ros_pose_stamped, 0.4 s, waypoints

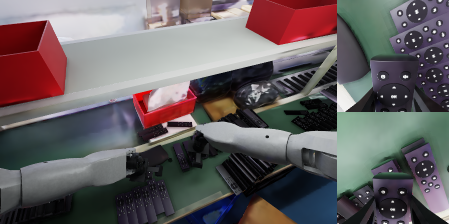R 597 -87 103, 2 3 -100, 16 99 3, 41. L 490 180 111, 15 -9 -98, -98 9 -16, 42. Base. Camera 159 62 906, 69 0 -73, 0 -100 0
right_pose: {position: {x: 0.5967, y: -0.0869, z: 0.1028}, orientation: {x: 0.082, y: 0.996, z: 0.016, w: 0.011}}
right_gripper: {position: 0.0414}
left_pose: {position: {x: 0.4903, y: 0.1799, z: 0.1105}, orientation: {x: -0.671, y: 0.737, z: -0.084, w: 0.023}}
left_gripper: {position: 0.0417}
base: {forward: 0.0000, left: 0.0000, turn_left: 0.000}

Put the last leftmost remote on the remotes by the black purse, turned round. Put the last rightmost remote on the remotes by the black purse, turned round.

right_pose: {position: {x: 0.6084, y: -0.0915, z: 0.0912}, orientation: {x: -0.064, y: 0.998, z: -0.003, w: 0.004}}
right_gripper: {position: 0.0000}
left_pose: {position: {x: 0.4885, y: 0.1567, z: 0.1000}, orientation: {x: -0.583, y: 0.811, z: -0.050, w: 0.017}}
left_gripper: {position: 0.0000}
